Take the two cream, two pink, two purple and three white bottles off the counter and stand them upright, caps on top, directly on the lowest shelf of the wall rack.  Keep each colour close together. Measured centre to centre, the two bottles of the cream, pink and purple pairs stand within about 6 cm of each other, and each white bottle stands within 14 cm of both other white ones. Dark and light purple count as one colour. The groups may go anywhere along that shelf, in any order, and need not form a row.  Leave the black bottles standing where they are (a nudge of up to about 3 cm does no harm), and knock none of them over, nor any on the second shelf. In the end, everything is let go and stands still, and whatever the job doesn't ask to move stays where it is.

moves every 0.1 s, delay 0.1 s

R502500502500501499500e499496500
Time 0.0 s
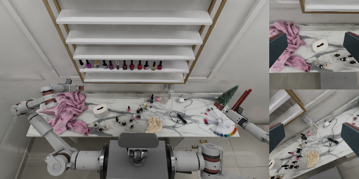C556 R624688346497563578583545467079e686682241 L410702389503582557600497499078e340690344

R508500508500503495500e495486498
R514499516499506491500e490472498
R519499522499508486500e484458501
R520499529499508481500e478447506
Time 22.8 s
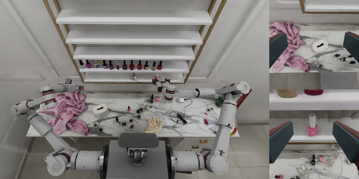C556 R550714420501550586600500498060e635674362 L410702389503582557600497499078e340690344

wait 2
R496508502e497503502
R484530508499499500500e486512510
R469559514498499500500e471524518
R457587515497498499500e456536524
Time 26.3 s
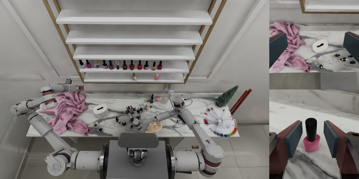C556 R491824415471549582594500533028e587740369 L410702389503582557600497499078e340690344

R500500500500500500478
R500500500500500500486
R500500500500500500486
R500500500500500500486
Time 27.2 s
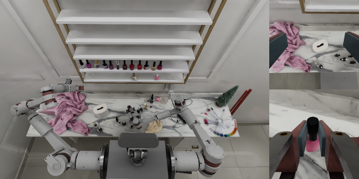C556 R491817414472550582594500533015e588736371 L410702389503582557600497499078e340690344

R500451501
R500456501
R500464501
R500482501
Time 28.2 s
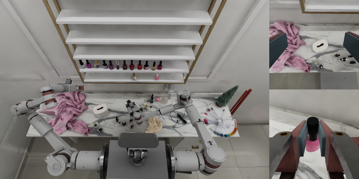C556 R491794415472550582595500532015e593723374 L410702389503582557600497499078e340690344

R546435525499513500490e528467505
R561408527499517500490e539453504
R569391519500516501490e544446500
R569387506501513502490e547444495
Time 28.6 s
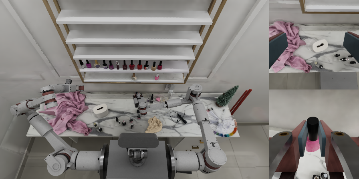C556 R512766423489552585599499513015e604710375 L410702389503582557600497499078e340690344

R564395496502511501490e543448490
R552415489502507500490e534458489
R531447491502503501490e522475492
R512479497e509490496
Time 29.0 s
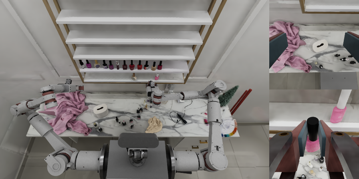C556 R537727421500550586600499500015e619691372 L410702389503582557600497499078e340690344

R502496500
hold
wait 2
R500500506
R499500512
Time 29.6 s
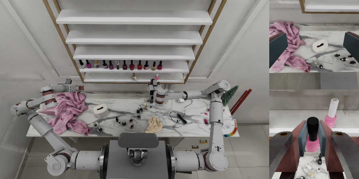C556 R538724421500550587600500499015e622689371 L410702389503582557600497499078e340690344

R499500514
R499500514
R499500514500501499490e499494499
R499500514e499493499
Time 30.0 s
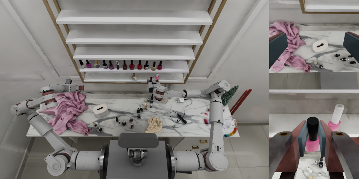C556 R538724426501550587600500499015e622689371 L410702389503582557600497499078e340690344

R499499513
R500501513
R500502513
R500503513
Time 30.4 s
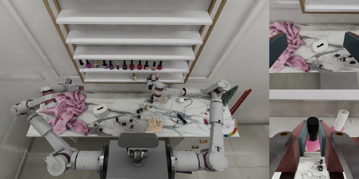C556 R537724432501550587600499499015e622689371 L410702389503582557600497499078e340690344

R500503514
R501503513
R501505508
R501507503
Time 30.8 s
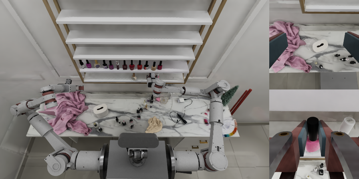C556 R537725437501550587600499499015e623690371 L410702389503582557600497499078e340690344

R500505501
R500503500
R500502500499500500516
R500501500499500500515
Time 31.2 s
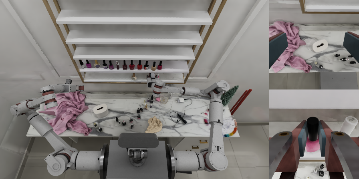C556 R537726438501549587600500499016e623691371 L410702389503582557600497499078e340690344

R500501500500500500513
hold
hold
hold
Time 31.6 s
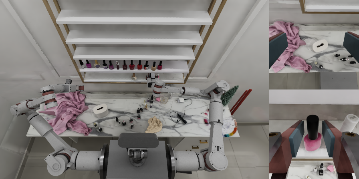C556 R537727438501550587600499499028e623690371 L410702389503582557600497499078e340690344

hold
R500493490
R500487479
R500480468500500500532
R500474460500500500532
R498471457501499500522e493470493
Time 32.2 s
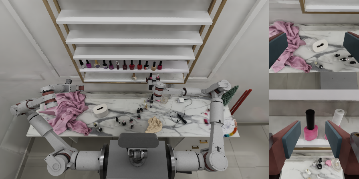C556 R538722427502551586600499498047e622686370 L410702389503582557600497499078e340690344

R498470457501499500505e491468492
R499481475
R498494494
hold
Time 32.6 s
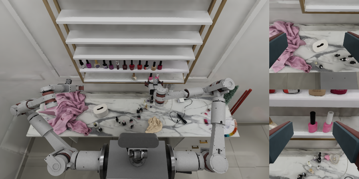C556 R537712414501550587600499499060e619677368 L410702389503582557600497499078e340690344

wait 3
R501507503500501500500e499504502
R501527510499504500500e496515506
R502554517499506500500e490529510
R503578520500507499500e487542513
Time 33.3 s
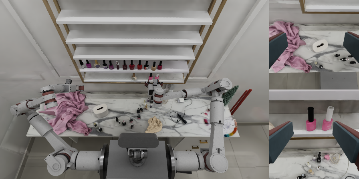C556 R538720417505550587600500495060e617682370 L410702389503582557600497499078e340690344

R505596518501507498500e483552513
R503606511502505497500e480559511
R501610501504502497500e478563507
R498608491505498498500e478564502
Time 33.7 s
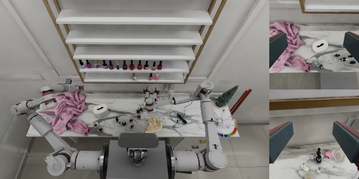C556 R540759424514546588599499485060e610703374 L410702389503582557600497499078e340690344

R494599481505495498500e479561498
R491586475505492499500e480555494
R488570472503491500500e483546492
R489551475502492501500e487535493
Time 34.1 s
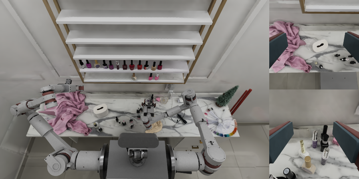C556 R537798417507538592600499493060e602726374 L410702389503582557600497499078e340690344

R492530484501495501500e492521495
R497512493e497508498
R499502499
hold
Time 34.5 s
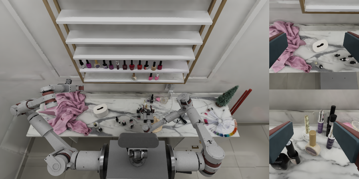C556 R534809411501538592600500499060e599735372 L410702389503582557600497499078e340690344

hold
hold
R500505502501500500476
R499511504501500500476
R500514505501499500483
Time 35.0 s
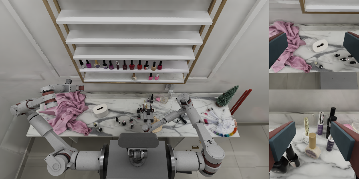C556 R534810413502536593600500498045e599735372 L410702389503582557600497499078e340690344

R500514505
R500510503
R500510503
R500512505
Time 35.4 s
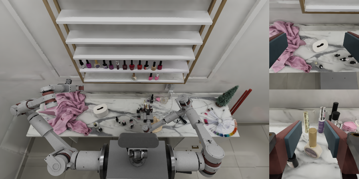C556 R534815415501536593600500499035e599738371 L410702389503582557600497499078e340690344

R501513505
R500513505
R500514505
R500509503
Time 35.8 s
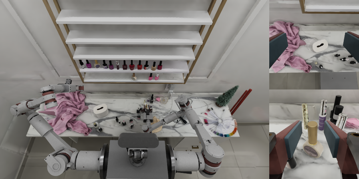C556 R534820417501536593600500499035e598741370 L410702389503582557600497499078e340690344

R501505502
R500505502
R500503501500500500466e503506498
R500501500500500500466e503505498
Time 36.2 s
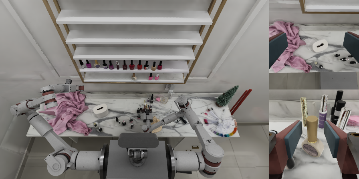C556 R534822418501536593600500499029e598742370 L410702389503582557600497499078e340690344

R501501500500501500477
R500500500500500500486
R499500500500500500486
R500500500500500500486
R500493500
R501486500
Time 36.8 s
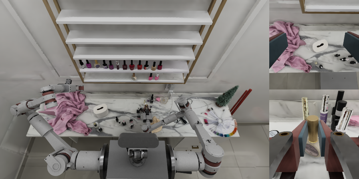C556 R533822418501536593600500499015e599743369 L410702389503582557600497499078e340690344

R500474499
R500461501
R499453502
R499450501
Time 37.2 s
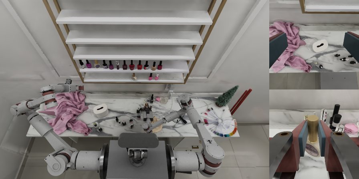C556 R533811417501537593600500500015e601736372 L410702389503582557600497499078e340690344

R499457501
R500465502
R500481501
R500493501
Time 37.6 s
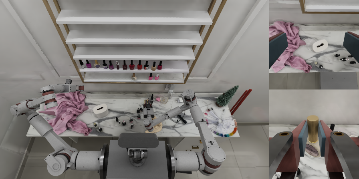C556 R533794417500536593600500500015e603725374 L410702389503582557600497499078e340690344

hold
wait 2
R496487501
R493473502500499500490
R490460504500498500490
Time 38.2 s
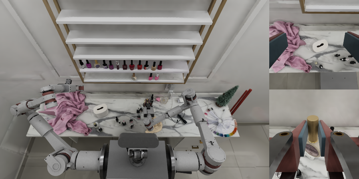C556 R532791417500537593600499500015e603722375 L410702389503582557600497499078e340690344

R490454505500498500490
R489450506501498501490
R489451505501497501490
R489451505
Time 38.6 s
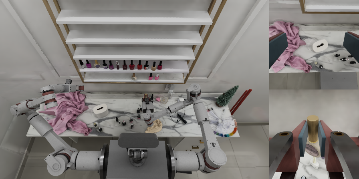C556 R528772419497537593600499503015e604709375 L410702389503582557600497499078e340690344

R489451505500498500490e503460497
R488451505500497500490e503459496
R489450505
R490451505500498501490
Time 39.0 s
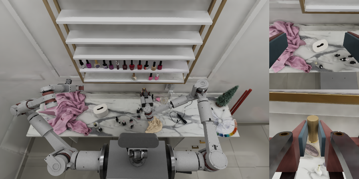C556 R523752421494537593600499507015e606694374 L410702389503582557600497499078e340690344

R489451505500497501490
R490450505
R489451504501498501490
R491461504e504473491
